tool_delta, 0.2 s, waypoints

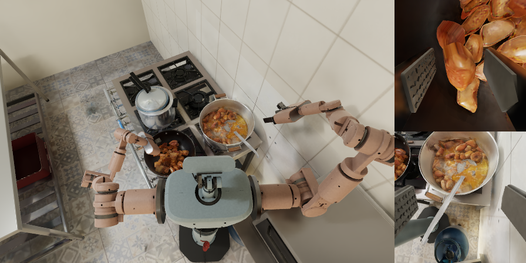R 367 925 629, -39 83 41, 81 10 58, 82. L -274 1300 645, 29 91 29, 54 9 -84, 46. Camera 1391, -1 86 51, 100 2 0

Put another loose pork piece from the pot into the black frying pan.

R500500499500500500500 L564507451500502500530
